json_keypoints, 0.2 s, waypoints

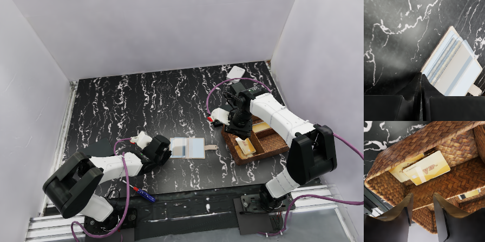R 255 -244 121, 3 8 -100, 96 -28 1, 29. L 252 68 18, 63 -18 -76, 49 -67 56, 0. Camera -143 26 891, 54 -4 -84, -10 -99 -2
{"right": {"points": [250.7, -254.1, 240.7, 230.9, -237.6, 120.9, 278.2, -251.3, 121.3]}, "left": {"points": [176.9, 89.8, 108.8, 257.1, 61.6, 23.6, 247.4, 74.9, 12.3]}}

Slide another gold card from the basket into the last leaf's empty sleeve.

{"right": {"points": [246.4, -268.6, 231.0, 219.2, -254.5, 112.4, 269.0, -255.1, 111.3]}, "left": {"points": [176.0, 91.2, 103.0, 254.6, 65.2, 15.5, 244.7, 78.9, 4.8]}}
